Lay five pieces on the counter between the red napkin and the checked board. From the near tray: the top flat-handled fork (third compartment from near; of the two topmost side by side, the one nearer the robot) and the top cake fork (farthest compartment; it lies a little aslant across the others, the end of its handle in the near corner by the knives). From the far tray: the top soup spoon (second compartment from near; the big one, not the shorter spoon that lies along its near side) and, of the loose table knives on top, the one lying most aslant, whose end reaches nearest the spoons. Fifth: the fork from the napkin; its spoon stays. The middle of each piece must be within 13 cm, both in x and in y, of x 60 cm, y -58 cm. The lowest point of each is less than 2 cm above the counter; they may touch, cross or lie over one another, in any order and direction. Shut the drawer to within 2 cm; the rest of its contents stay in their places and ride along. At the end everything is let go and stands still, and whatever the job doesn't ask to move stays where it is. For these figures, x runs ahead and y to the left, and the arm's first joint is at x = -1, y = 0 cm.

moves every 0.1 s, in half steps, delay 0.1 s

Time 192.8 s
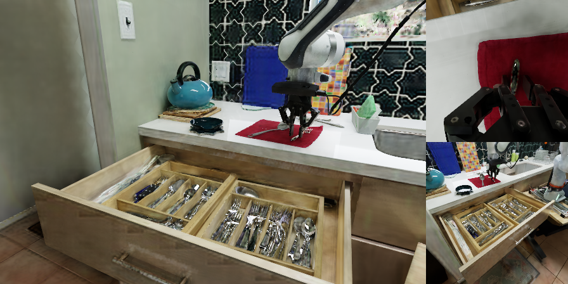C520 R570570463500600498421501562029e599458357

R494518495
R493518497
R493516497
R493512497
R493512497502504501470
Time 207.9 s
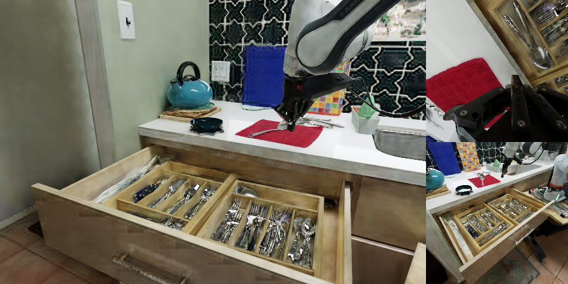C520 R555556434505596529412518457000e608447322

R448492459517516506500
R445492456517516506500
R444494453517518506500
R437496445519520506500
R446494458517516506500
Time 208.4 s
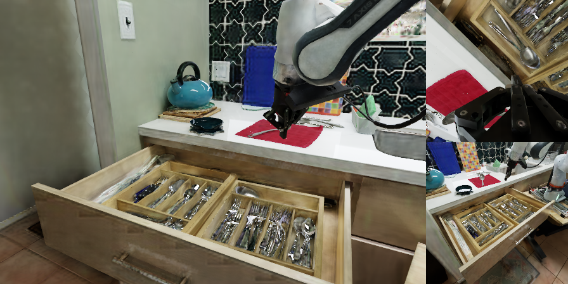C520 R546558423507594534407518469000e608447316

R443494457517516506500
R442494454517518506500
R434496446517520506500
R446494458515516505500
R446494454515516505500
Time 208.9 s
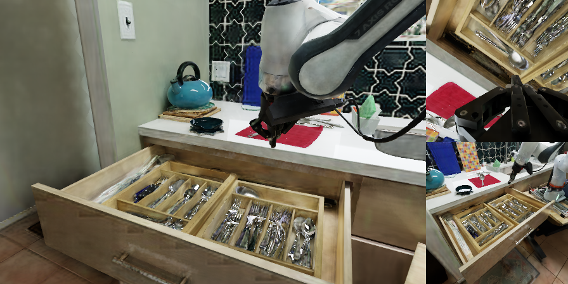C520 R537560411509592538404517480000e607447312

R444494453515518505500
R436496443517522506500
R445494456515516505500
R440492453515516505500
R435492454515518505500
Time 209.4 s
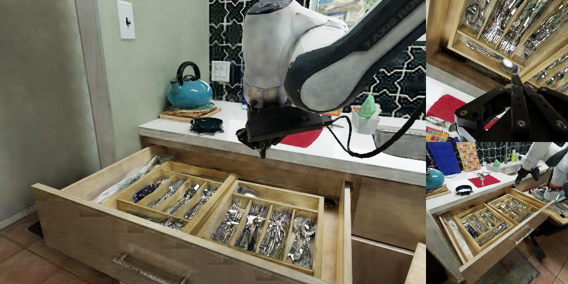C520 R529563400511590542402516492000e605448309

R426494445515520505500
R431492458513516506500
R426496456512516508500
R420500453512518508500
R411504445512520508500
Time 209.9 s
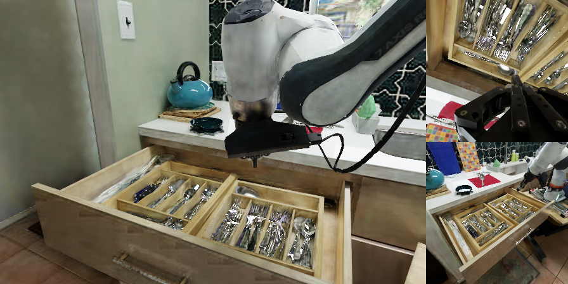C520 R522564389515587547401515504000e603448308

R418502457509516509500
R416502454509516510500
R412502452509518510500
R406504441511520509500
R413502450507516510500
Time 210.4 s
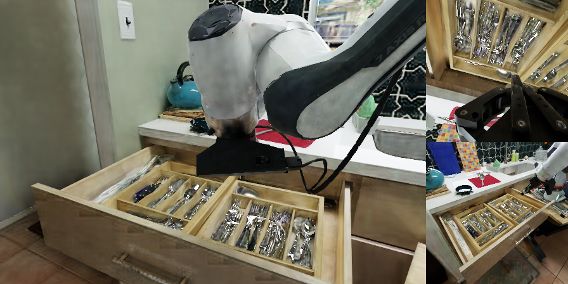C520 R514566379520584551402513516000e598449314

R410506447506516511500
R405506447506518511500
R401508438508520512500
R409508448506516511500
R408512446503518512500
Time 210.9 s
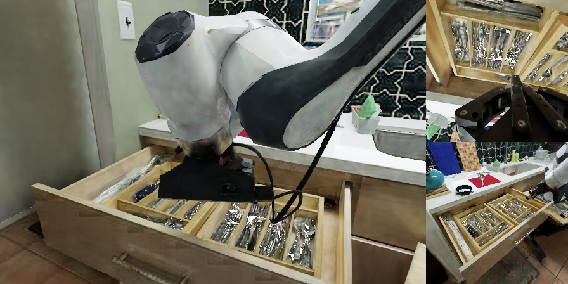C520 R505567368523580555404510527000e591451325

R407512443505520513500
R401512436507522514500
R411512449506518511500
R411520449504516511500
R411526449504516511500
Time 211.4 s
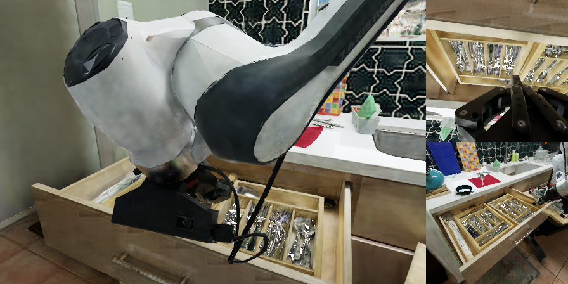C520 R495569356526579556407506536000e580456335

R404530444504518511500
R417526456502514510500
R426546465501510507500
R434566475501508507500
R438576481501506507500
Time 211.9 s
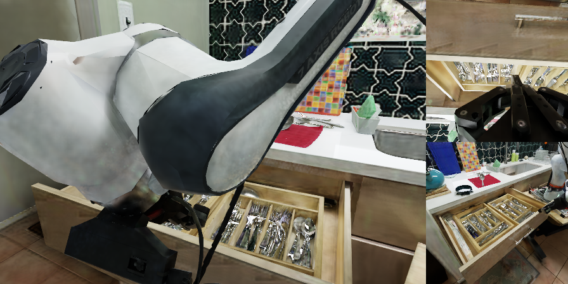C520 R487574346528578556409503541000e569464338

R448580490501506507500e436558506
R454574495501506507500e446550502
R458564501501504507500
R457552503500502511500
R458544505500502511500
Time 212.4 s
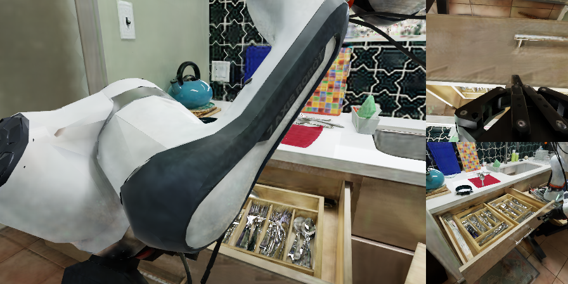C520 R485586344531577556410505543000e561471339

R460536506501502512500
R460530506501502512500
R461528504501502512500e482516492
R461528504500502511500e483514490
R463528505500502511500
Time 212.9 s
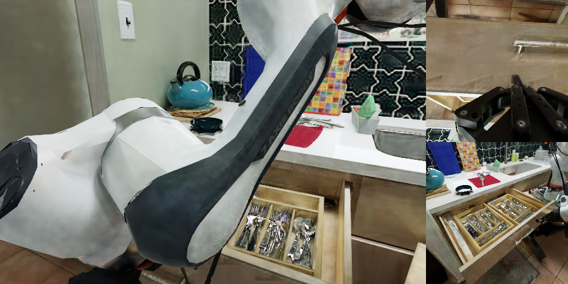C520 R485591345531577556410505543000e559473340

R467526505500502511500
R469520501498502510500
R468518499498502510500
R469516497498502510500
R469514497498502510500
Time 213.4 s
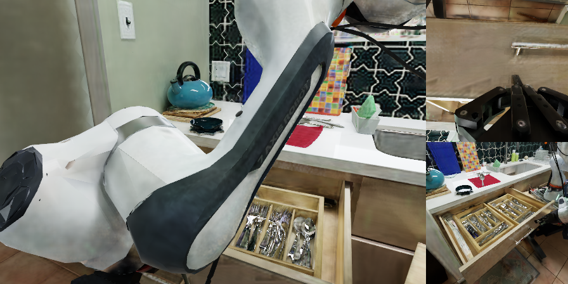C520 R484593346531577556410504543000e558474339

R469514497498502510500
R469514497498502510500
R472512499499502508500
R478508499
R487506501
R493502501
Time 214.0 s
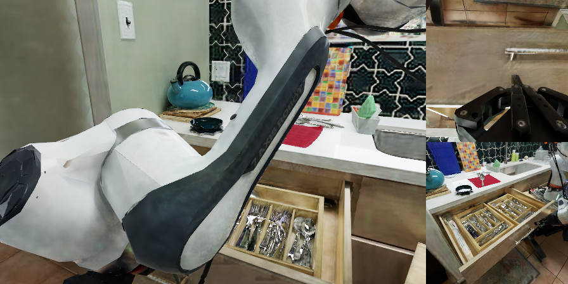C520 R481595346528579555410501544000e557475339

hold
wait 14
R506498507
R509496515
R515496526
R521496536
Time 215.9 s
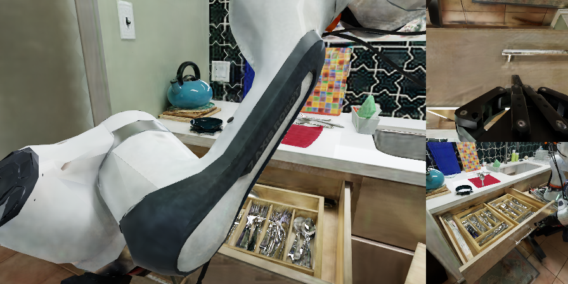C520 R480595346528579555410501544000e557475339

R525496542
R524496544500496500500e526472496
R524496544e527470494
R525494542
R534490552
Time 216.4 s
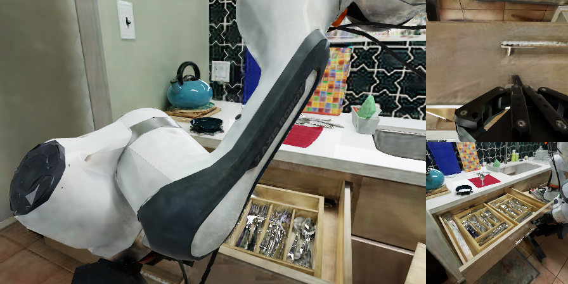C520 R482595351527579555410499544000e559473340

R539490564
R547490580
R552490594
R559490608
R566490617
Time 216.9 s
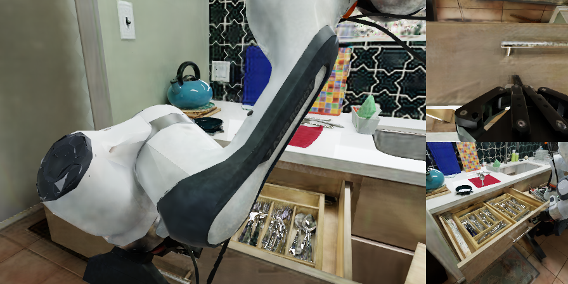C520 R485595357525580555410499543000e562470341

R569490625504500495500
R570490628504500495500
R570490628504498495500
R569490625504498495500e544470504
R566490622e542472504
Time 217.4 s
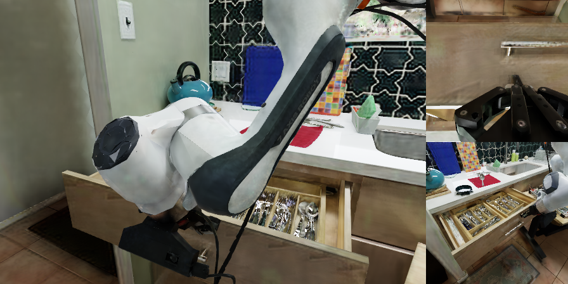C520 R493595373526580554410499544000e568467344

R563490618
R563490614
R562490611
R560490610
R560490610
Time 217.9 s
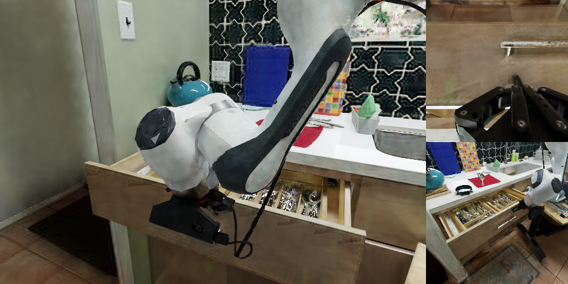C520 R501595390527579555410499545000e573464346

R560488610
R559488612
R561488613
R561488613
R561488613
